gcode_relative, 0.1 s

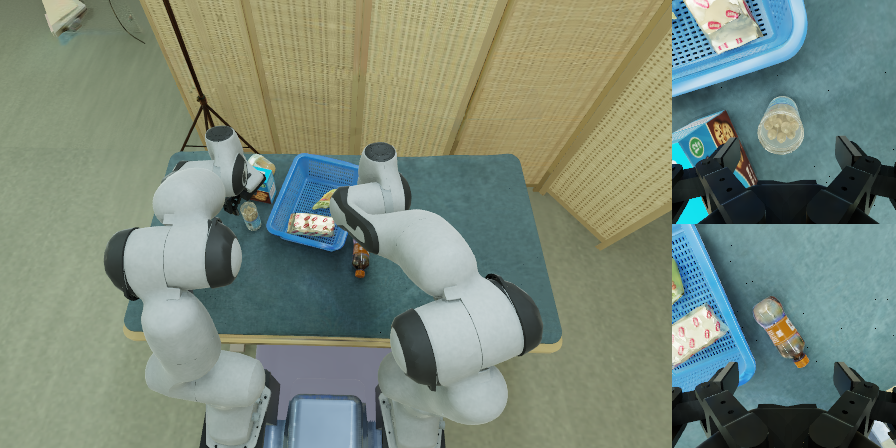R 455 -112 239, 0 0 -100, -58 -82 0, 85. L 554 285 165, -1 0 -100, -87 49 1, 85. Camera -120 -33 1264, 48 2 -88, 4 -100 0

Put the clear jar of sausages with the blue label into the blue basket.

T1 G91 G1 X-8.4 Y-5.4 Z3.1
T2 G91 G1 X-0.2 Y0.0 Z-2.8
